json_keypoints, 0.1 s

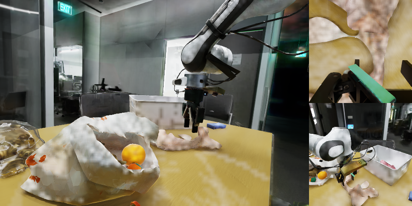R 430 -109 84, -1 1 -100, -86 52 1, 68. Camera 84 473 267, 69 -71 -13, -71 -70 7
{"arm": {"points": [430.4, -109.6, 204.1, 467.5, -131.7, 83.8, 391.9, -86.1, 84.5]}}

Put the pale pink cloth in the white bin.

{"arm": {"points": [427.0, -108.7, 173.0, 464.6, -131.2, 53.0, 389.7, -85.7, 53.0]}}
